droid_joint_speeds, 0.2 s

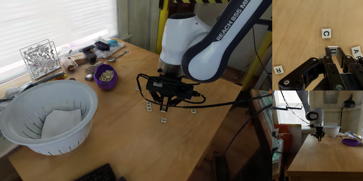R joints 9 20 -10 -141 10 161 83, 481 -15 42, 2 1 -100, 100 -4 2, 17. Camera 471 475 521, 19 -75 -64, -97 -26 1

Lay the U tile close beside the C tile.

[0.01, 0.10, 0.02, 0.03, 0.00, 0.06, 0.00, 0.93]
